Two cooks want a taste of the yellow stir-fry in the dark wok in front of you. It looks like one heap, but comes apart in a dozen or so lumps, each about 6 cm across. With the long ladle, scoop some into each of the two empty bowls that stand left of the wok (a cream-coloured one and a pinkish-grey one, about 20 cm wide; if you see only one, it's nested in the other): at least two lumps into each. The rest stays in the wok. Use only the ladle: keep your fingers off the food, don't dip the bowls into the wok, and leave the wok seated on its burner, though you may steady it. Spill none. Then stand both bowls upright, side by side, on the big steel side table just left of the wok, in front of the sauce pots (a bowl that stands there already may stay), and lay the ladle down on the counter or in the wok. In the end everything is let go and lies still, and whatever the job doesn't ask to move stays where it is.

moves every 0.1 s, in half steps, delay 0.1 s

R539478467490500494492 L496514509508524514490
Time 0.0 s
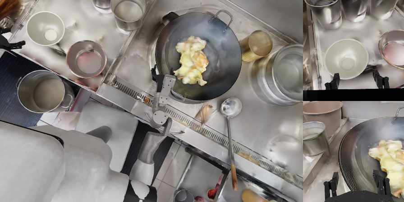C581 R543692306518530594598500482072e510680166 L382695336553559561574501433073e352669218

R580458434480500488492 L491528517513546527490
R604440421476502481487 L484538520512552534485
R602442420474502482491 L487536521514552533490e440434564
R602442420477502483487 L487536521513554532486e443428566
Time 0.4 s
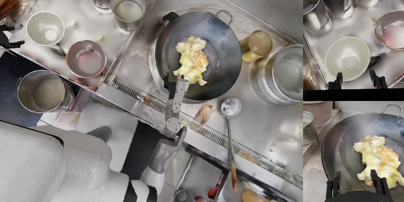C581 R558685293520542588598490483060e519676161 L380699339559564549548521415058e344662227

R604444419476502481491 L482540517512554534490
R604456416474502482488 L483538519512552534488
R604466416476502481493 L487534521513550532493
R606488415475502484491 L487532521515550531492e481432573
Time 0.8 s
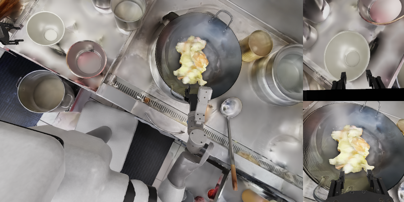C581 R578676277526555580596477485045e533666154 L378707343559574533505537407043e336650241

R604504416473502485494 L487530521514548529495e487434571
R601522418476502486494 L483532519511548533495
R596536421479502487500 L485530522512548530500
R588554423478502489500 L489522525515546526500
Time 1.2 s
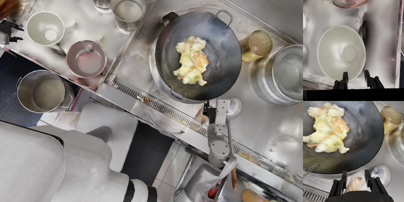C581 R598677261532564570593465490037e540655146 L375714347551584520462542418036e335642254

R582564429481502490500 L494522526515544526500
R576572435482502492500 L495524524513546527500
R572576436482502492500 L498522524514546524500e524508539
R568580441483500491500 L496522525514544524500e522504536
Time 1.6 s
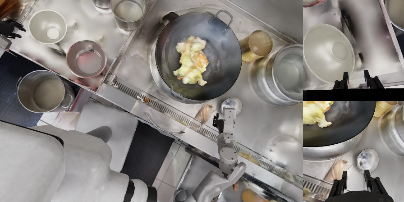C581 R615690247538570561590457494036e542649143 L372719351538592513429538441035e341645262

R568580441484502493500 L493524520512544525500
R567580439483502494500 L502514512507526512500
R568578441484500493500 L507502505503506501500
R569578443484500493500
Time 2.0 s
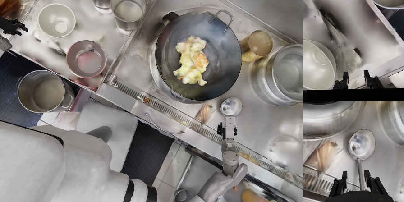C581 R629706235542574552587451499036e545647143 L371723354528595512412531463035e344647267

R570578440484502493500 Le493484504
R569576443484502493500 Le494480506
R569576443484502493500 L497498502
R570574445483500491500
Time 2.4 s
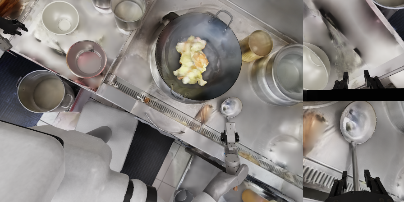C581 R643722223547577544584446504036e550647148 L371723354528595512412530463035e343645267

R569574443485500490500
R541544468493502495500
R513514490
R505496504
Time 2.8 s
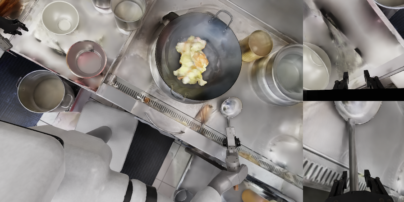C581 R653734214550578538582443508036e555648154 L372723354528595512412531463035e343645268

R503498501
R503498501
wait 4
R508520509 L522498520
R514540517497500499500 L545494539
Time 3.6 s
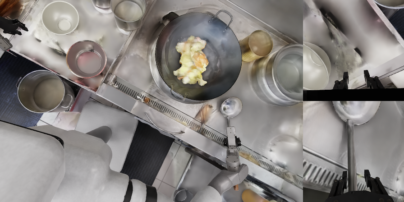C581 R653734214551578538582443508036e555649156 L371723355528595512412530462035e344645269

R521544520 L564490549
R524538523 L562488550
R520526516 L561494548
R512516514 L559498547e546494550
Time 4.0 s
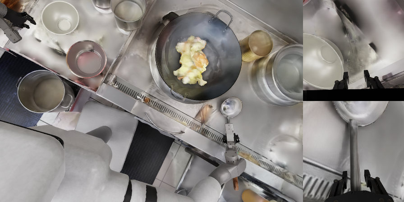C581 R657742218551578537581443509036e558653164 L382722364528595512413530462035e353649276

R504512507 L545522532e538494538
R497508504 L529544518
R496504500 L522558506
R496504500 L521554504
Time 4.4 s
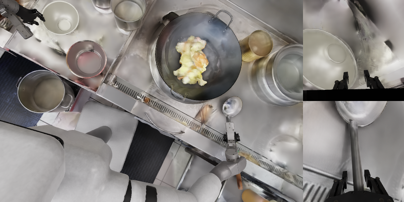C581 R659743219551578537581442508036e559654168 L390727370528595513413531462035e360649283

R497504499 L514540501
L512526500
L507512501
L506504499
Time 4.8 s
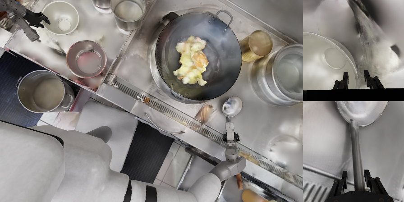C581 R659744219551578537581443508036e559654168 L392734371528595513413531462035e365651285

R498500501501500502464 L503502498498502501465
R500500500501500502464 L503502498498502501465
R496504497499500503477 L503502498500502500479
R496504497498502501479
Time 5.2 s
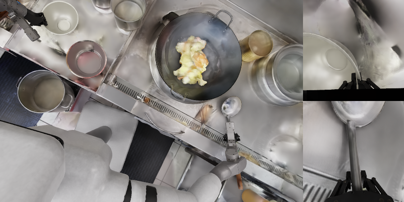C581 R659743219551577538581443508021e559654168 L392734371528595512413531462003e366651285

R496504497498502501479
R498504497500500500479
R498504497
R498504497
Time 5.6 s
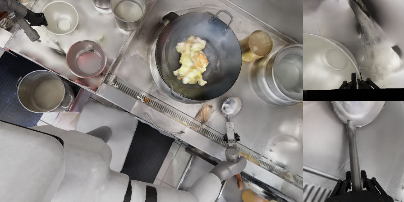C581 R659743219551577537581442508021e559654167 L393734371528595512412531463003e365651285

R498504497
R498504497
R498504497
R498504497
R498504497
R498504497
R498504497
R498504497
R498504497
R498504497
R498504497
R505472504505496493490 L509468492
R510442510511490482490 L518434487
R523408524517486472490 L537408488503498501498
R530388533518484467490 L554404481
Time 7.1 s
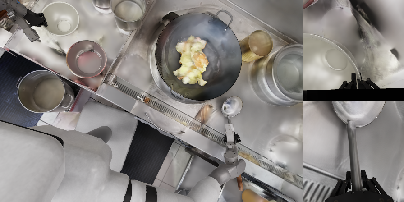C581 R659738220554572542577437509021e558653163 L395728367527596510412529462003e362651283

R533378546519482464490 L569414468505502502498
R532372553520480461490 L572422464e467464494
R533366566519478457490 L581440457503500501498e476464502
R532364574518478455490 L582456454
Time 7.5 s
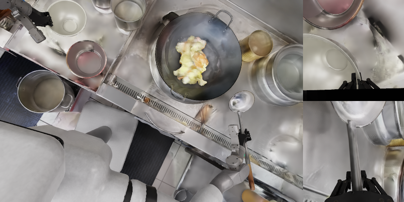C581 R664717228563552558558419509021e557649157 L409713359526596511412528462003e356648280

R528364590515478453490 L591474449502502503498
R526362600514478451490 L595486449
R517368616510476448490 L598492445e516496516
R516374617506478449490 L594492447503500501498e519490521
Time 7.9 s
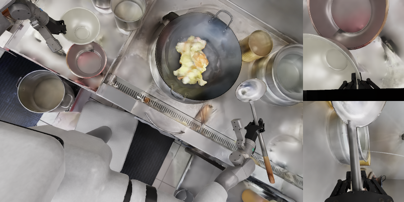C581 R668694244566526571528404509021e560647160 L427711348523597511411525462003e357647281

R506382625501480449490 L591490449
R501382628497482446490 L597488448501502502498
R488392633490482446490 L599490447
R479396634486484446490 L596488451503502501498
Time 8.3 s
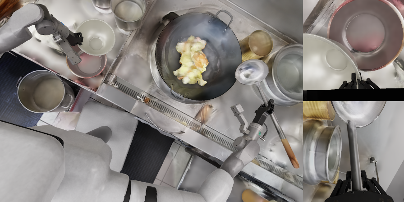C581 R669676268561507579491402516021e566646171 L445711335521597510410523462003e363648286

R465402634479488446490 L593488450e551476542
R454406634474490446490 L595488449504500503498e561474544
R441414627469492449490 L594488452
R437420620465494451490 L595490449501502502498
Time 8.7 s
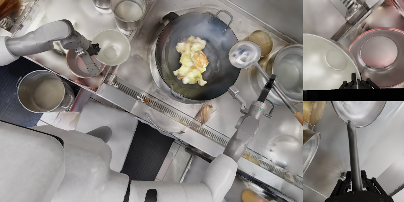C581 R661664293556504583455418534021e570644181 L464711324519598510410521462003e375645293

R429424611464496452490 L595490449e583478534
R427428603462498453490 L593490453504500503498
R423432596461498455490 L594490454
R420436591460498458490 L595492449501500502498
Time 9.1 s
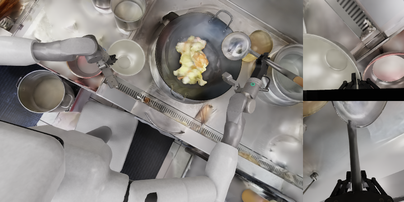C581 R648656313558512580432453556021e572640189 L482711311517598510409519462003e391643298

R416442584459498456490 L556492473e558470513
R418444578459498456490 L519490501
R418452571459498459490 L499490519
R421456563457500460490 L502490512
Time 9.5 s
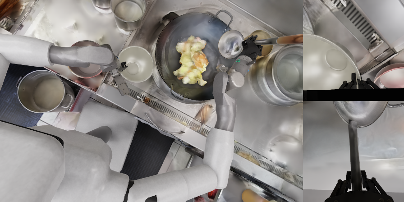C581 R633651328564521574425497566021e573639201 L492711305515598509409518463003e402640300

R424460552457498460490 L501492511e501460513
R424464545459498459490 L501492511e502450515
R431472532457498460490 L497490515
R430480526455496461490 L499496503
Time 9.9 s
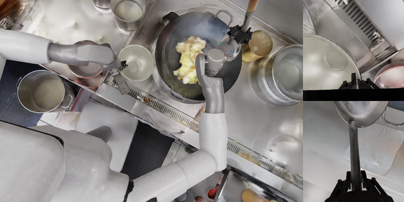C581 R618649336571527565431541559021e571638214 L492711307516598511409519463003e402636301

R460476515477496476490
R487478510498498492490 Le504472507
R504480500 Le504472507
R503482501 L500498504
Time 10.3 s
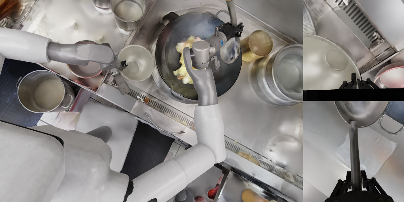C581 R611648339574527562437559550021e569636220 L492710306516598510409519462003e402634302

R501482502
R503482501
R503486501
R502490499
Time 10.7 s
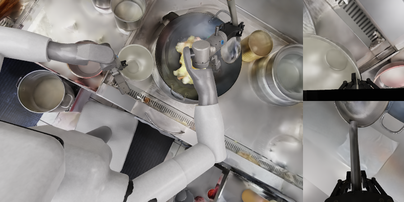C581 R611647339574526562437559550021e569636220 L492710307516598510409519462003e402632302

R502494499
hold
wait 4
R499544510475510493490
R496586521453520485490
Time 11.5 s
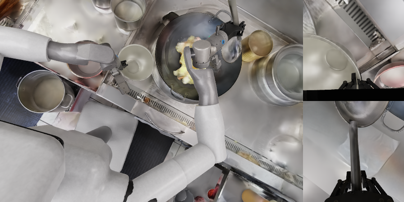C581 R612647339576527560439561550021e568636222 L492710307516598511409519462003e402632302

R482602526465514490490
R488592516484506495490
R484586504487502498490
R464582506486500499490
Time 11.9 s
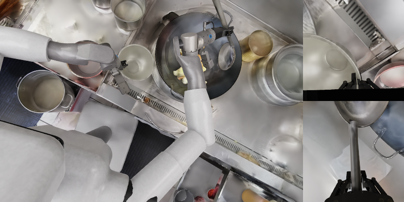C581 R611665342582533546447574541021e561639233 L492710307516598511409519462003e402632302

R442562507493498499490
R431550500496498500490e483520507
R447530488506498519490e509508483
R469514481514498538490
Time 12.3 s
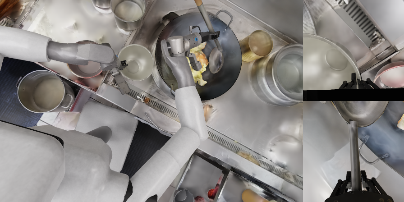C581 R601675342581536546445574538021e558643234 L492710307516598511409519462003e402632302

R501498465523504549490
R509496463527506552490
R516500459528510551490
R518504455530514550490
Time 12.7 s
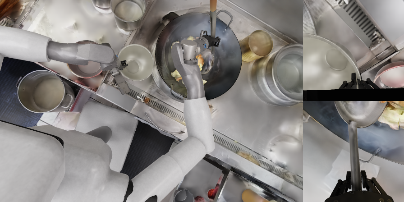C581 R602675335568553550427545551021e564643224 L492710307516598511409519462003e402632302

R533514456528518551490
R546522460525518553490
R559534462520520553490
R567542464516522553490
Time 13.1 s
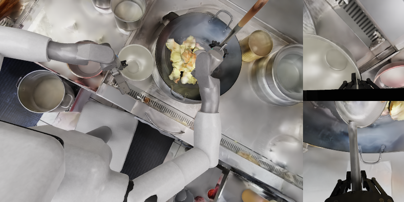C581 R610677327553565554425506566021e568644214 L492710307516598511409519462003e402632302

R564552466514524554490
R558556465513524555490
R547562469509522557490
R539564471507522558490
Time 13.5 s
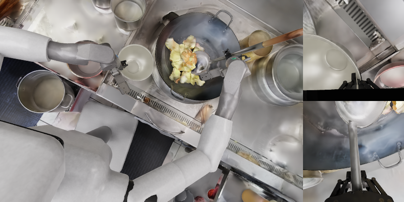C581 R623687319534577554442473577021e569643212 L492710307516598511409519462003e402632302

R526550474507528553490
R515538473504532553490
R504490491506522536490
R501446506508514518490
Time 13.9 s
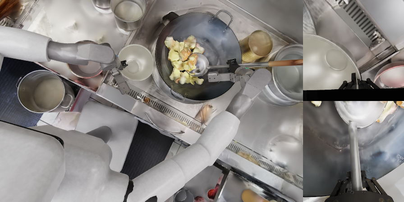C581 R630697311516585549471456585021e568640219 L492710307516598511409519462003e402632302

R496452514507506508490
R497480511
R494498506
R494498506
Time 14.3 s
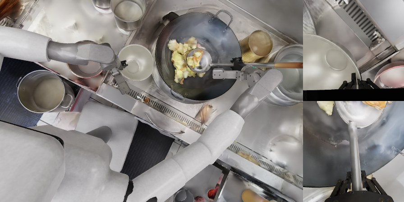C581 R630691312514585551478453585021e568638220 L492710307516598511409519462003e402632302

R492500507
R492500507
R496500505
R497500504
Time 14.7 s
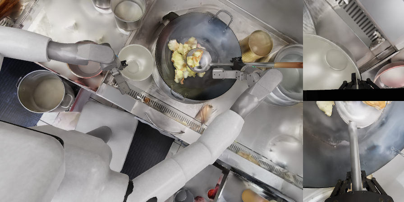C581 R630691312514585551478453585021e568638220 L492710307516598511409519462003e402632302

R497500504
hold
hold
hold
